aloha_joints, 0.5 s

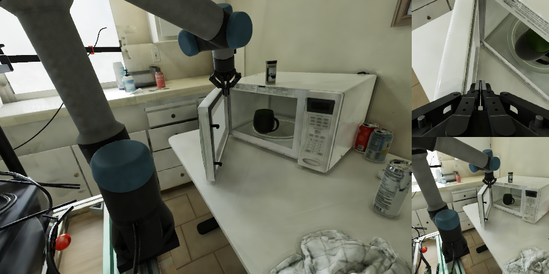R joints -167 -96 118 -129 -74 -42, 427 303 301, 21 32 -92, 84 -54 0, 1. Camera 28 -392 469, 35 84 -42, 90 -42 -9
[-2.918, -1.673, 2.063, -2.252, -1.296, -0.737, 0.01]

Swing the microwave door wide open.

[-2.864, -1.696, 2.104, -2.302, -1.279, -0.699, 0.00]
